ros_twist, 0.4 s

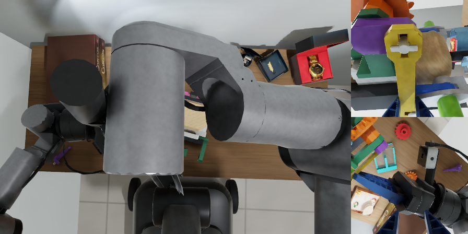R 294 120 389, -10 28 -96, -60 75 28, 25. L 334 86 240, 8 -100 2, 7 -1 -100, 14. Camera 292 5 858, 6 4 -100, 1 -100 -4

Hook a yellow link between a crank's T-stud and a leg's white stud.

right_twist: {linear: {x: 0.000, y: 0.000, z: 0.000}, angular: {x: 0.00, y: 0.00, z: 0.00}}
right_gripper: {position: 0.026}
left_twist: {linear: {x: -0.002, y: -0.001, z: -0.008}, angular: {x: 0.02, y: 0.12, z: 0.00}}
left_gripper: {position: 0.000}
